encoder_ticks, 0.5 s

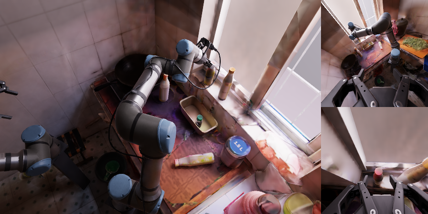R joints -80 -110 -79 -43 68 27, 793 -381 388, 64 -29 -71, -42 -91 0, 69. L joints -130 -34 -88 -102 86 25, -9 91 634, 50 -54 -68, -85 -47 -25, 88. Camera -153 -593 1291, 49 28 -82, 49 -87 0
1142,801,1154,1556,2819,2350,69,565,1660,1047,888,3029,2328,88

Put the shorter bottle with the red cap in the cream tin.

1133,777,1171,1558,2820,2346,69,565,1660,1047,888,3029,2328,88
